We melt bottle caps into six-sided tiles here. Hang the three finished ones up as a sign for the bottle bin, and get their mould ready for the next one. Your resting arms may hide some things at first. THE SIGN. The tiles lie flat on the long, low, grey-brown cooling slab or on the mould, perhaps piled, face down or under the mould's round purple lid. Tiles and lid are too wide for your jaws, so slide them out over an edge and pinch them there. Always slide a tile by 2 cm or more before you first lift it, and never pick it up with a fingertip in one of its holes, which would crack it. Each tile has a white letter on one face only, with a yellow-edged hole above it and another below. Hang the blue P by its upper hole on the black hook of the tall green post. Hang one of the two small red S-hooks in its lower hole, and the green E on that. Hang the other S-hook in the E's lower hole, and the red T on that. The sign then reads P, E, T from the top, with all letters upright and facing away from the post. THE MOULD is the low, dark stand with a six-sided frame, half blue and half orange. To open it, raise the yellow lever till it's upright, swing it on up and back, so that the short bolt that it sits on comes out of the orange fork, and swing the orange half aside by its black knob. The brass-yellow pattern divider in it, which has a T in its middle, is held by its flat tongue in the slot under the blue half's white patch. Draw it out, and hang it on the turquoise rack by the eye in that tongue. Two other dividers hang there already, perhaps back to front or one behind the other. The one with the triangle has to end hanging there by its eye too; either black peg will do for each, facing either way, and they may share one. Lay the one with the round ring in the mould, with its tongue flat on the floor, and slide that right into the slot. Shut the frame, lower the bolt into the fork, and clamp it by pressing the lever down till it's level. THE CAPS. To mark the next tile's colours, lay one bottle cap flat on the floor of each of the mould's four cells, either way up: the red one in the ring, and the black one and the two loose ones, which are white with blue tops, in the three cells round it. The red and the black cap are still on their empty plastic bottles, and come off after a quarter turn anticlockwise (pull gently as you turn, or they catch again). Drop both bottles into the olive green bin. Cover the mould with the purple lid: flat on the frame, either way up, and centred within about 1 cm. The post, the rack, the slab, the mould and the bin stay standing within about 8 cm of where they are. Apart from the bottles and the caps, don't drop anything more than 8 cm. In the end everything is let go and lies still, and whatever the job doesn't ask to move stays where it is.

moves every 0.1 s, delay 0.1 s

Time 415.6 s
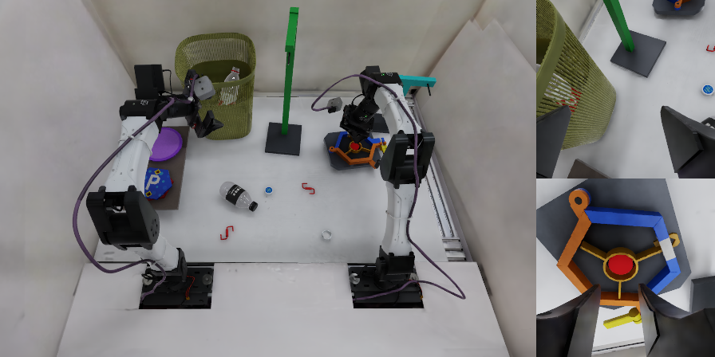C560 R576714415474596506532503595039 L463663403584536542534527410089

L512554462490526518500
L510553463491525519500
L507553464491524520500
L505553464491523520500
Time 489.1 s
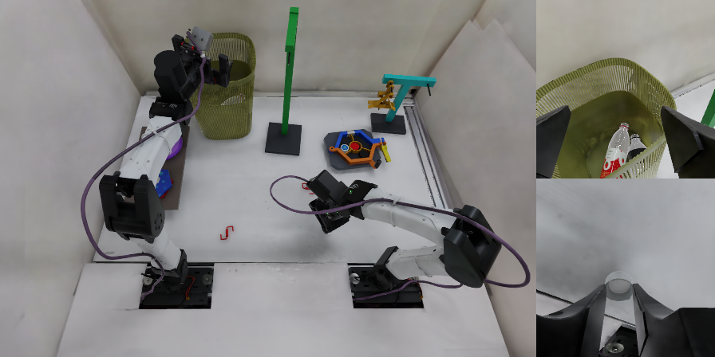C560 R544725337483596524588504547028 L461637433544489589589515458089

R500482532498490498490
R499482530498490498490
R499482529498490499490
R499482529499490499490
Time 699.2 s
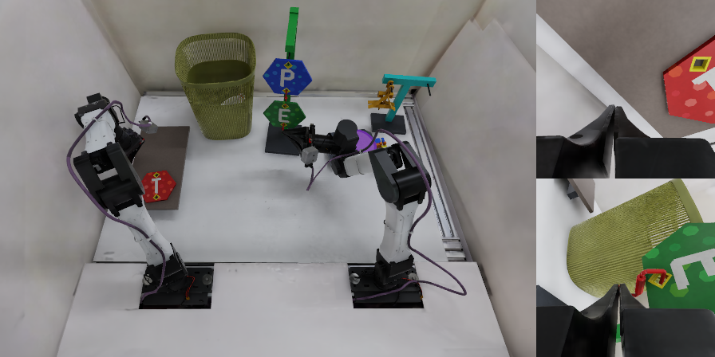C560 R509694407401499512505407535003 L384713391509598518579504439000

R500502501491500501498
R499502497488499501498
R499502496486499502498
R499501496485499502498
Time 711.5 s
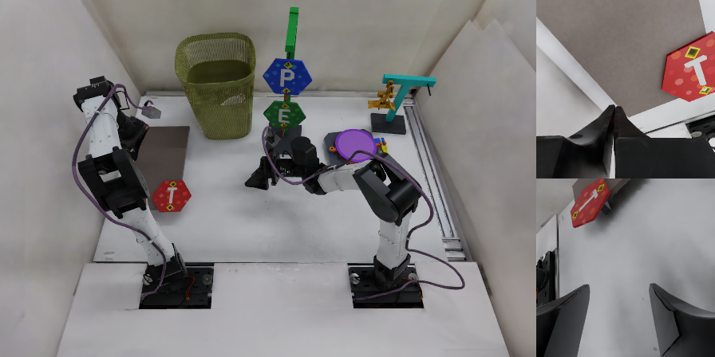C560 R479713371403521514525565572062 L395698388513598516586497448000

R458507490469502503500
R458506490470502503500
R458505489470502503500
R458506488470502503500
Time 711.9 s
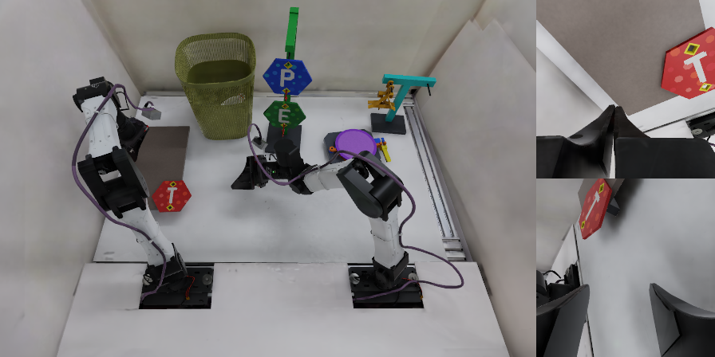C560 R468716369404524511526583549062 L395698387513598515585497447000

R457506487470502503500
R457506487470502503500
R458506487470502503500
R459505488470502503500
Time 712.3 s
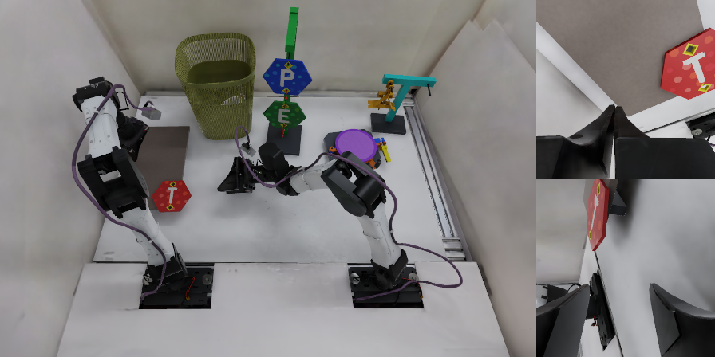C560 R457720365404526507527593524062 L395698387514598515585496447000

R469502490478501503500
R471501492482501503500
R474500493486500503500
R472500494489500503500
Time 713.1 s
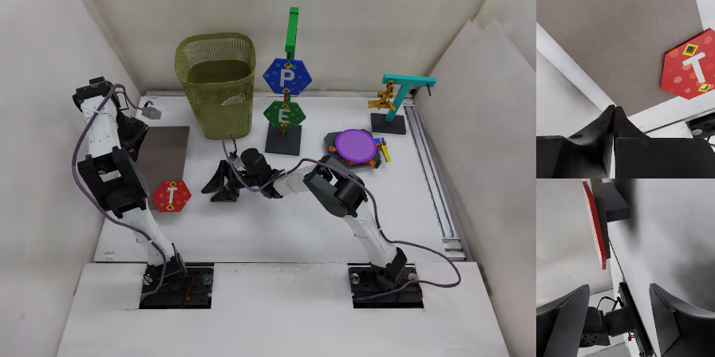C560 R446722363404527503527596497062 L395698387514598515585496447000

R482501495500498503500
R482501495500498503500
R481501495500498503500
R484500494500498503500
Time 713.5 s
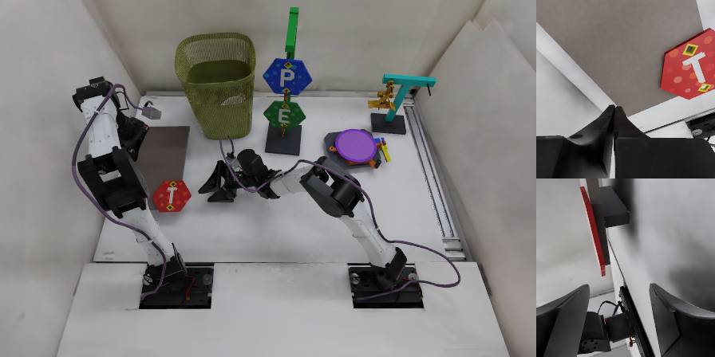C560 R443724364404527504526596496062 L395698387514598515585496447000

R487499494500498503500
R489498494500498502500
R490497495501498503500
R490497495501498503500
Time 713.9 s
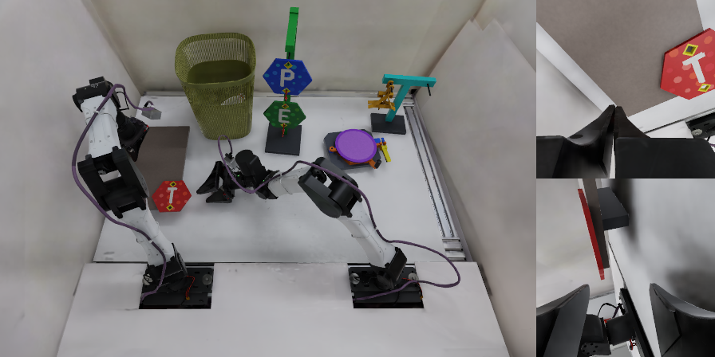C560 R442724364404527504527596495062 L395698387514598515585496447000

R490497494501498503500
R491497494501498503500
R494496496501498502500
R497495499501499503500
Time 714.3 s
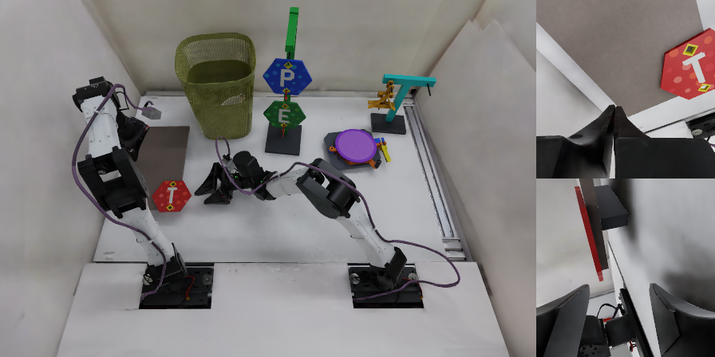C560 R440725362404527502526596495062 L395698387514598515585496447000

R499495502
R500497502
R501499502
R502500501
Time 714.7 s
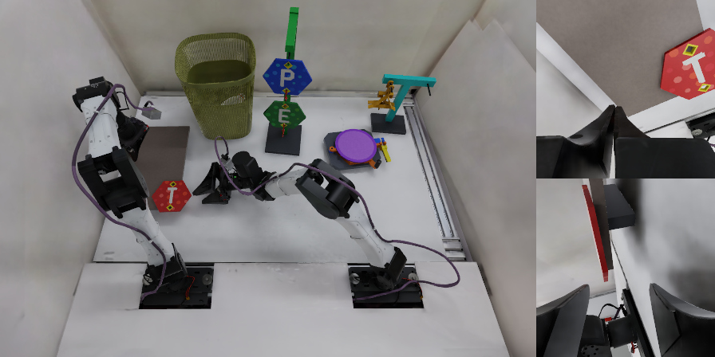C560 R439723362403524503524597496062 L395698387514598515585496447000

R502501501
R502501501
R502501501
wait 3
R501501498
R501501498
R498501500
R496500501
R491499501
R486499502
R483500502
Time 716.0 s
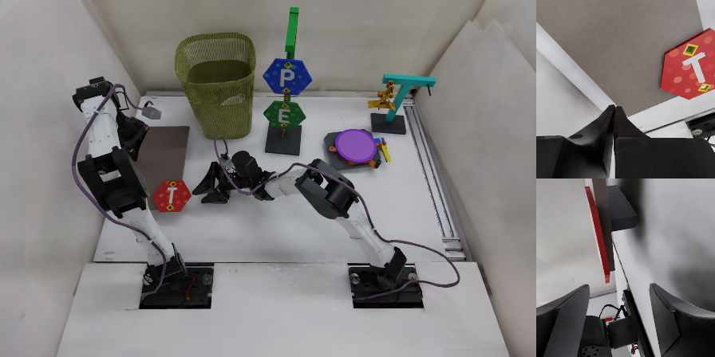C560 R438723363403523503523597497062 L395698387514598515585496447000

R482502500
R482504497499500497500
R482505495499500497500
R485504495499501497500
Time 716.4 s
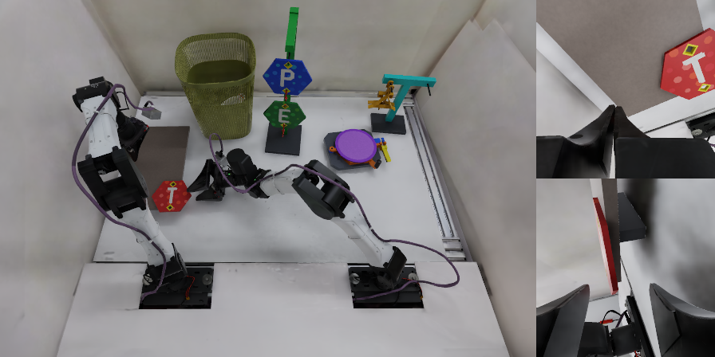C560 R434722364402522501522598498062 L395698387514598515585496447000

R488501496499501497489
R490499498499502497489
R490496500499502498480
R490494500499502498488
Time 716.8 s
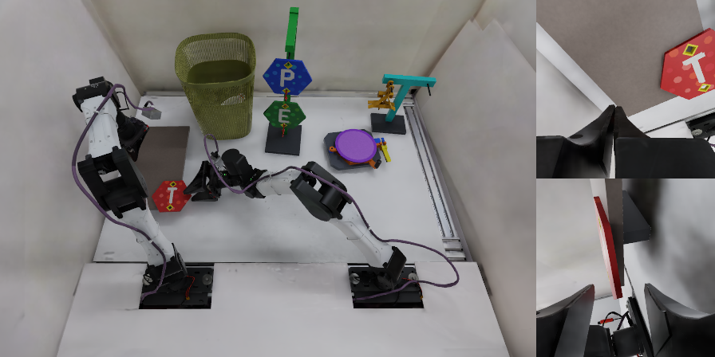C560 R431721363403522501522597498048 L395698387514598515585496447000

R492498499499502498492
R494502498499502497500
R495504498499502497500
R495504498499502497500
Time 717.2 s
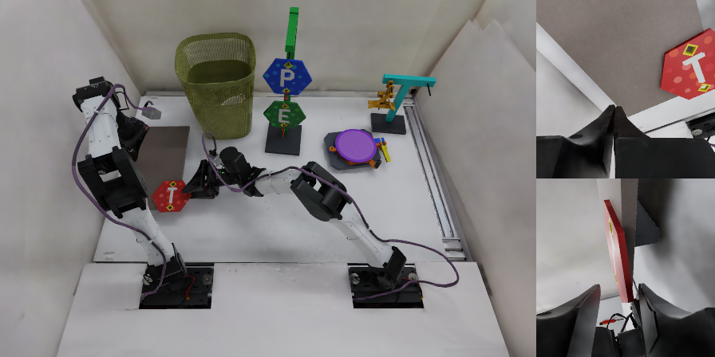C560 R430720364403523501523597497040 L395698387514598515585496447000

R495503498
R495502498
R496502498
R498502499
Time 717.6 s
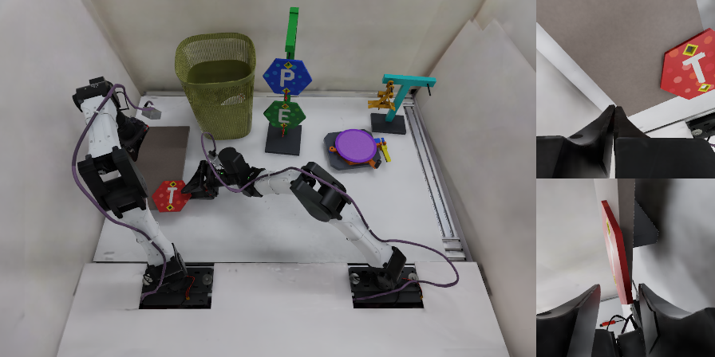C560 R429720363403524502524597497040 L395698387514598515585496447000

R499502501
R500501502
hold
hold
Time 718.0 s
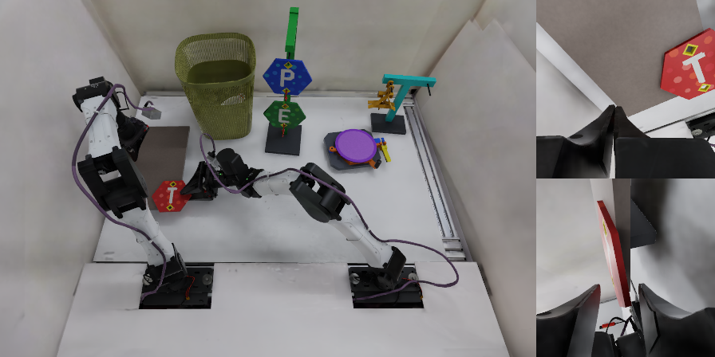C560 R429721363403525502525597496040 L395698387514598515585496447000

hold
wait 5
R501499501501500501460
R501499501501500501460
R501499501501500501473
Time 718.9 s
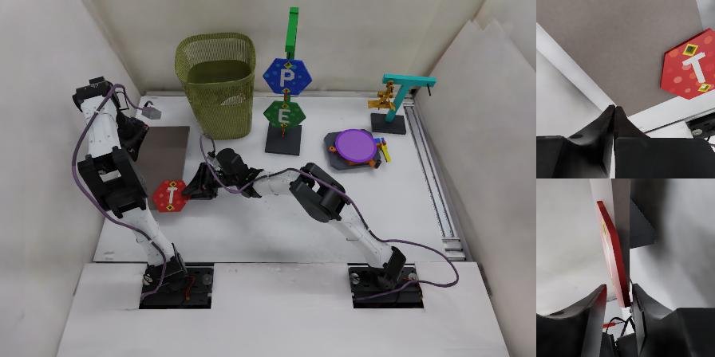C560 R428719363403522502522597497008 L395698387514598515585496447000

R502506500499500498492
R504512499498500495493
R504512499498500495494
R504512499498500495494
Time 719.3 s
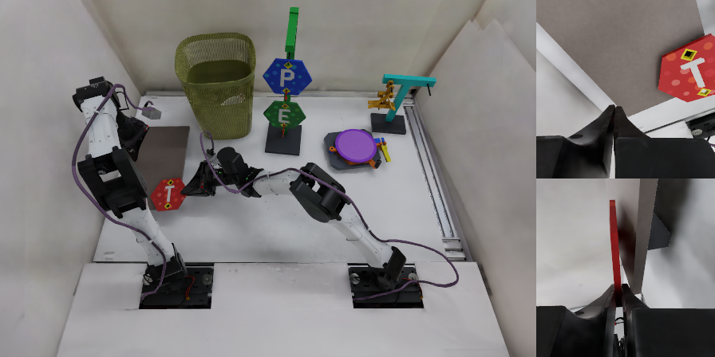C560 R428717363402520502520598498007 L395698387514598515585496447000

R504512499498500495494
R504512498498500495494
R503511498498500496494
R503510498498500496494
R503510498498500496494
R503510498498500496494
R503510498499500496494
R503510499499500497494
R502510499
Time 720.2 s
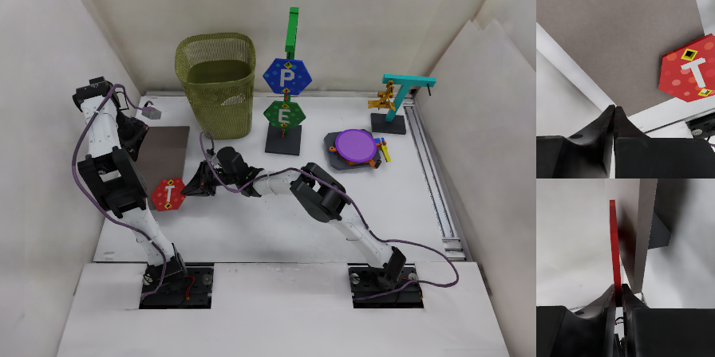C560 R428717363402521502521598498007 L395698387514598515585496447000

R502510499
R502510498
R502510499
R502510499
R501502499
R500494499
R499486499
R498479500
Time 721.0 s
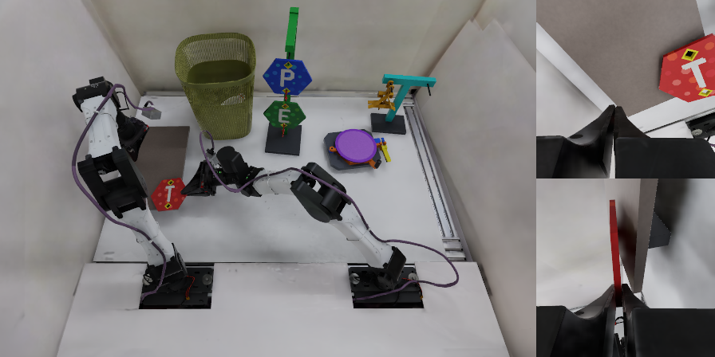C560 R428716363403523502523597497007 L395698387514598515585496447000

R498476501
R497473501
R497470501
R496465501502500503494
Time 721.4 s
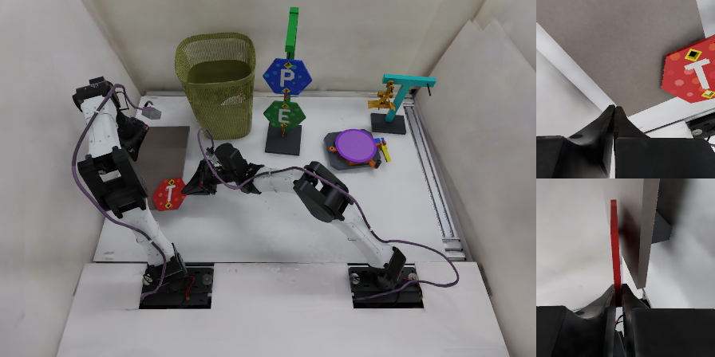C560 R429715363404527502527596495006 L395698387514598515585496447000

R495463501502500504494
R495460502503500506494
R502461501508500508494
R510462500513500509494
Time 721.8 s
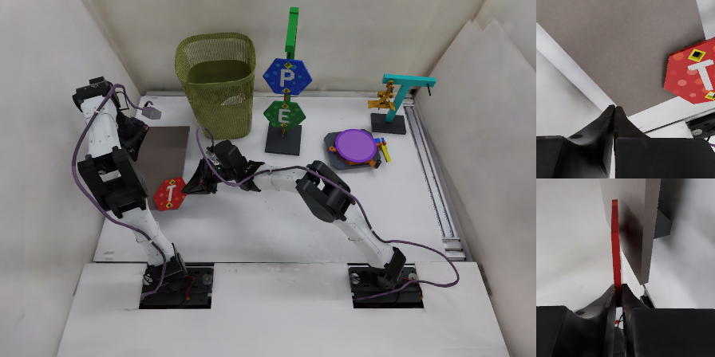C560 R430713363405531502531595494006 L395698387514598515585496447000

R518462499517500511494
R520462500520500512494
R521463501522499513494
R521463504524500514494
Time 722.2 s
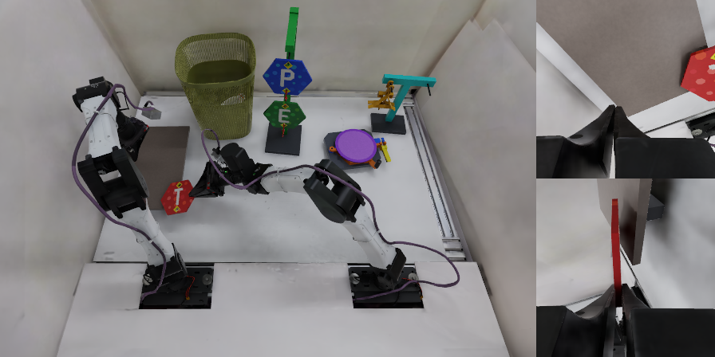C560 R438713358405532503532595504006 L395698387514598515585496447000

R523462506526500515494
R525462507527501515494
R526460508528501515494
R526459509529501516494
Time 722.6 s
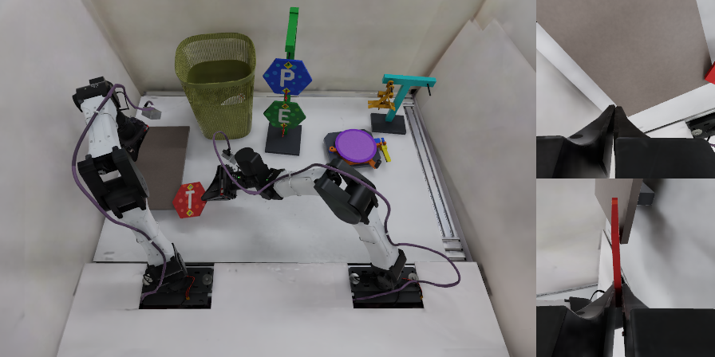C560 R448714356405529505530593520006 L395698387514598515585496447000

R527458509531501516494
R525449510533501520495
R505422514532500527495
R493416516529499527495
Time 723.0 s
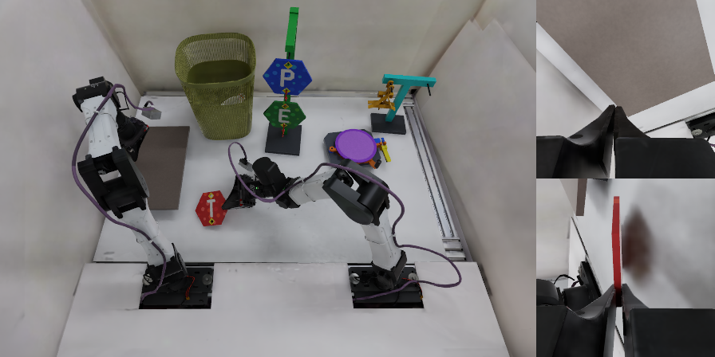C560 R462724353407537508538588529006 L395698387514598515585496447000

R482419518523500527495
R479420518520500526495
R480421518518500526495
R480421517518500526495
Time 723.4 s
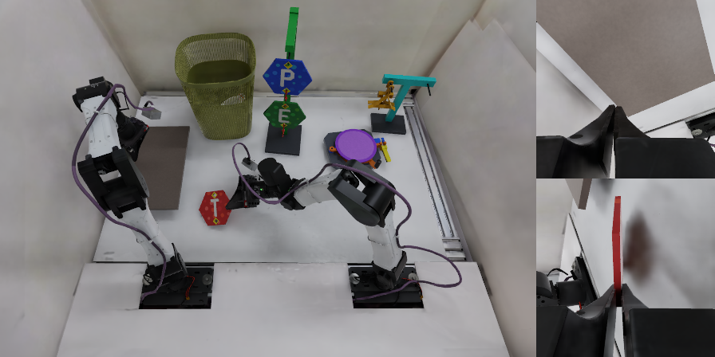C560 R464723353407536509536586536006 L395698387514598515585496447000

R480422517517500526495
R480425515516500525495
R494434511521500524495
R512450506525500521495
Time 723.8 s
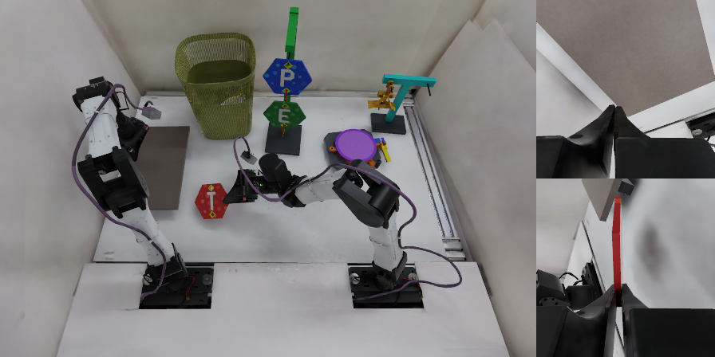C560 R461712356404525512528586543006 L395698387514598515585496447000

R529466501529500517495
R539479497531499513495
R541482498532498512495
R541481498532497513495
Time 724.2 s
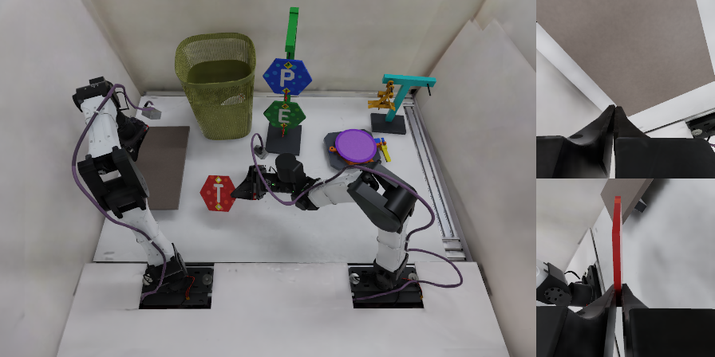C560 R472708357403517518524578558006 L395698387514598515585496447000

R531479499528497512495
R531480501525496512495
R533481502524496511495
R536484502522496510495
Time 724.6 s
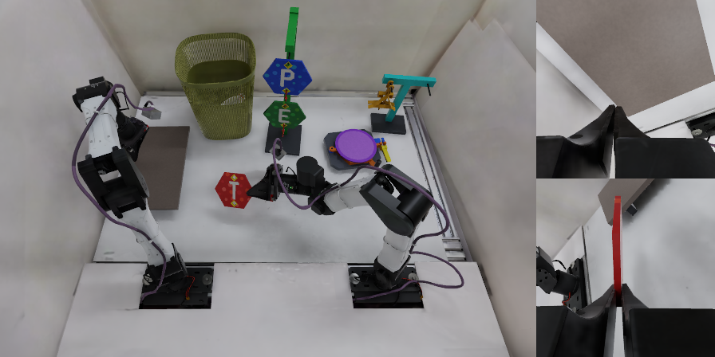C560 R484707359402509519521567571006 L395698387514598515585496447000

R540486506521496509495
R539485505521495509495
R541486505521494508495
R529488499518494507495
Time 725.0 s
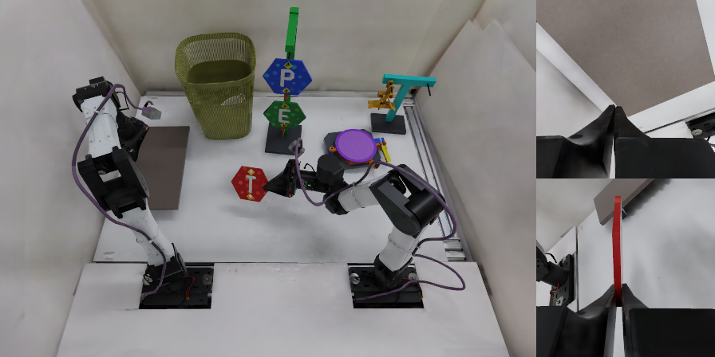C560 R497706364403505522520560578006 L395698387514598515585496447000

R526489502517494506495
R526490506516494506495
R531492510516494505495
R531496517514496505495
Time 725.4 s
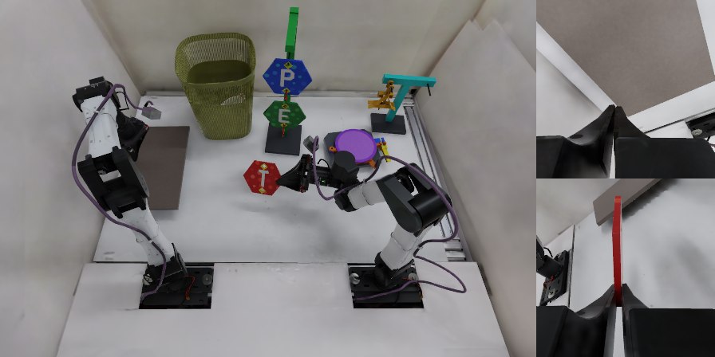C560 R507703369402499521518553583006 L395698387514598515585496447000

R524499518512495503495
R516502518510494503495
R514500521510494502495
R511500523510495502495
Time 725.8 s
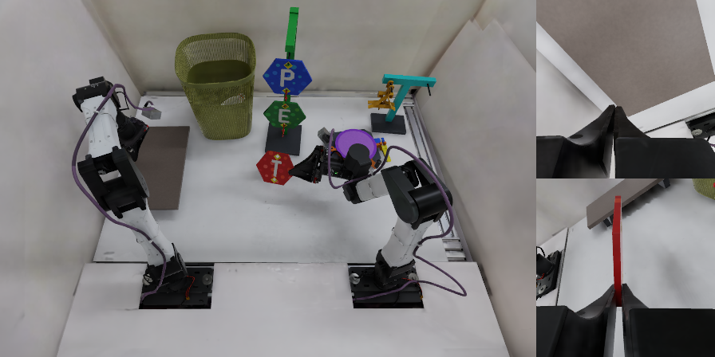C560 R515703377402497521516549586006 L395698387514598515585496447000

R509502524508496502495
R503503515506496502495
R501506514505496501495
R500506512504496501495
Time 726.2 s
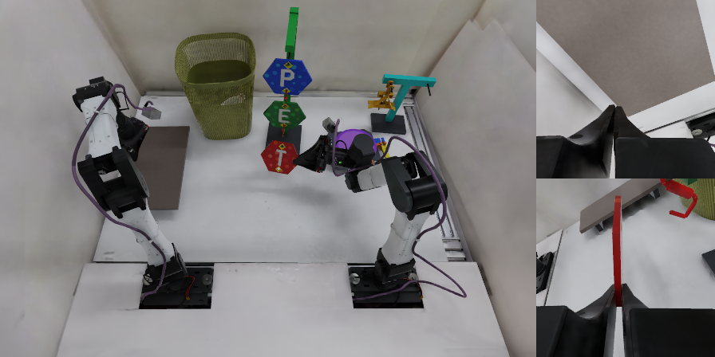C560 R517702384402496519515546588006 L395698387514598515585496447000

R500505514504497501495
R501508510502498501495
R501511507
R500512506
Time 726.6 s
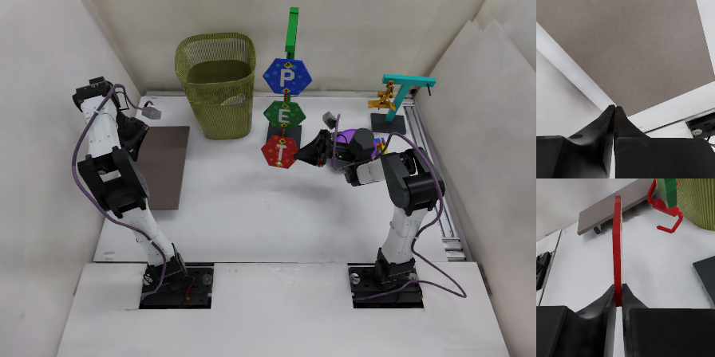C560 R518700388402494517513543589006 L395698387514598515585496447000

R500511508
R500511509
R501511509
R501512508
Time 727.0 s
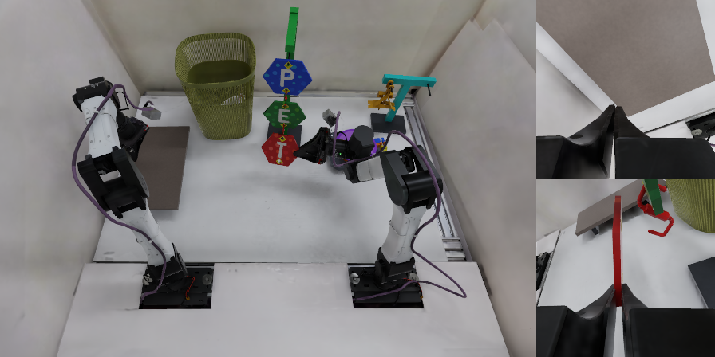C560 R518700391402494517513543589006 L395698387514598515585496447000

R500513505
R500513502
R499512500
R499512499
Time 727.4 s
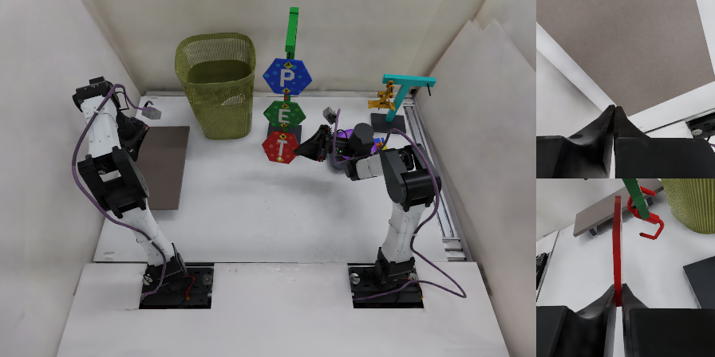C560 R518700393402494517513543589006 L395698387514598515585496447000

R499512500
R499512500
R499509500
R499502499503499501495
R500495499505500501495
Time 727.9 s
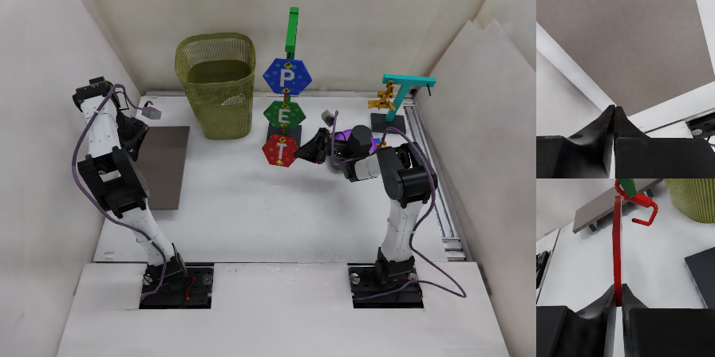C560 R518705392401496516512547587006 L395698387514598515585496447000

R500494499505500501495
R500496499503500501495
hold
hold
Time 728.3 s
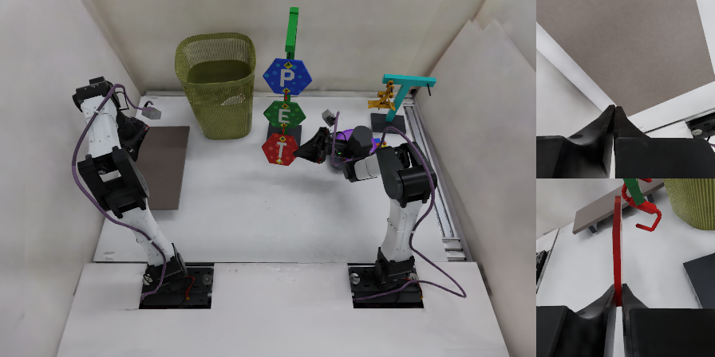C560 R518703393401493516512543590006 L395698387514598515585496447000

hold
R500502499
R500503499
R500503499
R501504502499499498495
R501505504499498497495
R502506507499497496495
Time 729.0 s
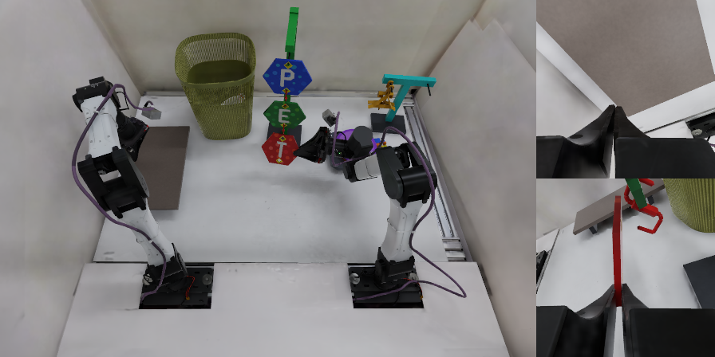C560 R518703392401494515511543589006 L395698387514598515585496447000

R502505510500497496495
R502503510501497497495
R501504506500498498495
R501505504
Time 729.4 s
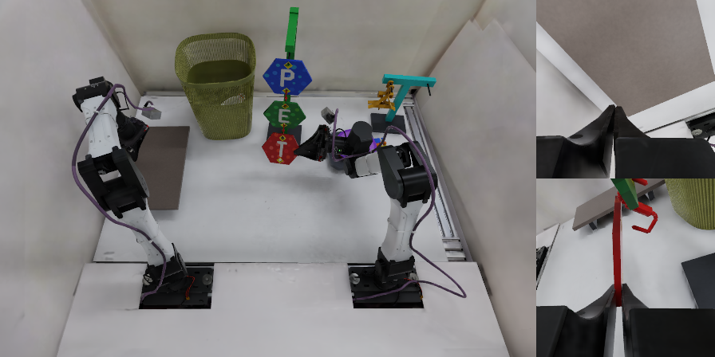C560 R518703394401496513510543590006 L395698387514598515585496447000

R500505503
R501503504
R501503504
R501502504
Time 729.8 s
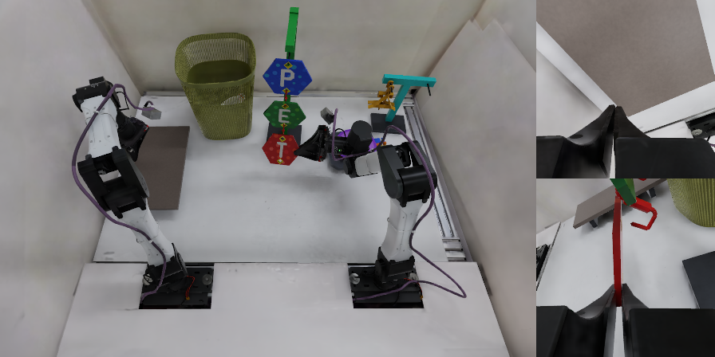C560 R519704394401497512509544590006 L395698387514598515585496447000

R500501503
hold
hold
hold
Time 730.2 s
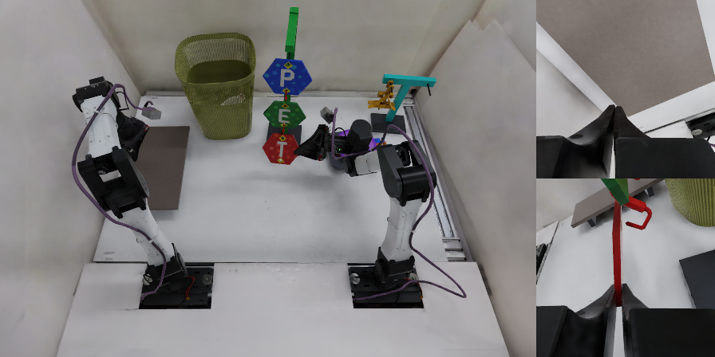C560 R519704395401497512510543590006 L395698387514598515585496447000

hold
R499499499500501500495
R499499499500502500495
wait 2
R500500501
R500500503
R501501504
R500501505
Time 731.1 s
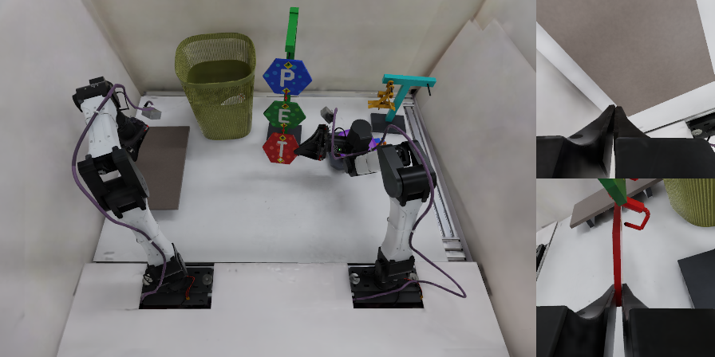C560 R519705395401497513510543590006 L395698387514598515585496447000

R500502507
R500502508
R500502508
R500501506
R500501505
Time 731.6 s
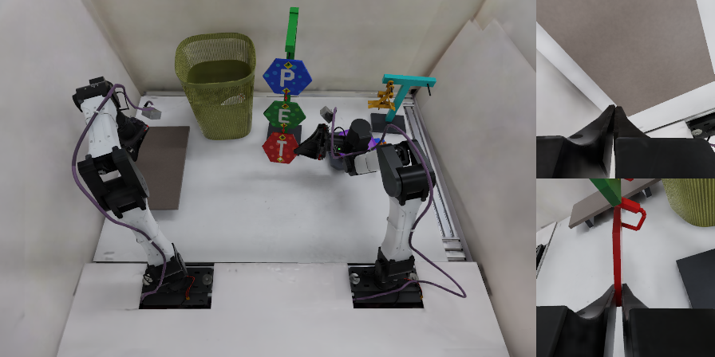C560 R519705396401497513511543589006 L395698387514598515585496447000

R500500505
R501500505
R501500504
R501501503
R501501502
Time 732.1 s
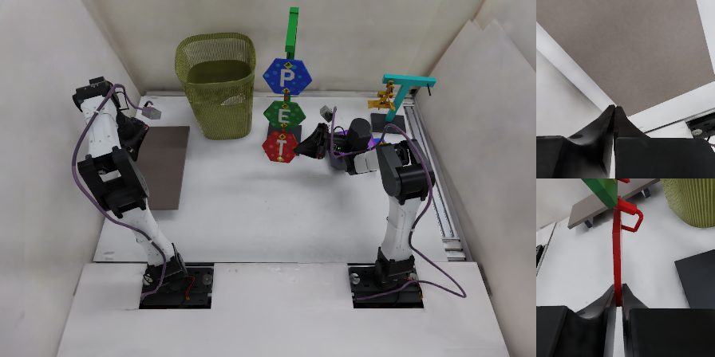C560 R519705397401497513511543590006 L395698387514598515585496447000

hold
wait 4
R500502500
R500504501
R500505503502500500495
